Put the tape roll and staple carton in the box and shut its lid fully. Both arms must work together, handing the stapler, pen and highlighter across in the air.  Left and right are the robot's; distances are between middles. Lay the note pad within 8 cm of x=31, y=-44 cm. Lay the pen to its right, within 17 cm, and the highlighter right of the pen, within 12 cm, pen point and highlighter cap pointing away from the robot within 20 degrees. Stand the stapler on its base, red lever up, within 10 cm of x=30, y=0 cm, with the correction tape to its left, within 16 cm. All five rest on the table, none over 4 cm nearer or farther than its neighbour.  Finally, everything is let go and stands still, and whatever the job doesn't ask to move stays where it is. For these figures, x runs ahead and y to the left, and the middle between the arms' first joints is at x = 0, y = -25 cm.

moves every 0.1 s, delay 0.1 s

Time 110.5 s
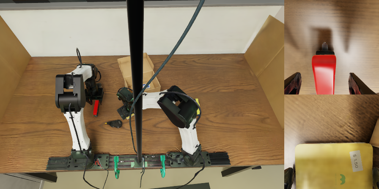C556 R478726373476592532579500561086 L432719379502597478600499503060

R503504500499500499490 L505461507509515499500
R503504500499500498490 L509468492506522498500
R503504500499500498490 L513466487506527498500
R503504500499500498495 L514465484506529497500
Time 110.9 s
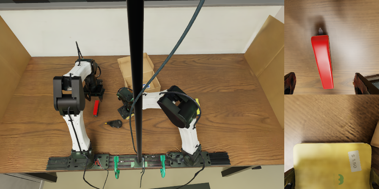C556 R478727373476592532579500561079 L434710378501598481599497489066

R506491496500500499495 L515468483507530497500
R509478492500500500495 L516471481507530497500
R519468492501504500505 L516476483506528497500
R526460495502507502500 L516480486506525497500
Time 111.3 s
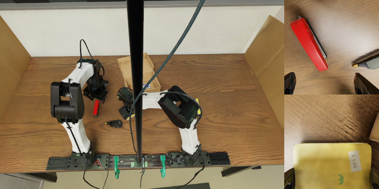C556 R481726370478593529579499561079 L440703373499599485593496462066

R527453502505511504500 L515484487506522497500
R532456508506513505500 L515486485506522497500
R539463510506515505500 L515486485506522497500
R539471509505514503500 L514486487506521497500
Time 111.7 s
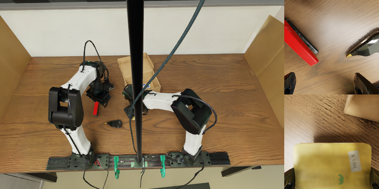C556 R490718368481594530584499555079 L444700367498599487582495443066

R540476508504514503500 L515489486506521497500
R540478509505514503500 L516492485506522497500
R536480509505513503500 L515493486506520497500
R536482507504511503500 L515496486506521497500
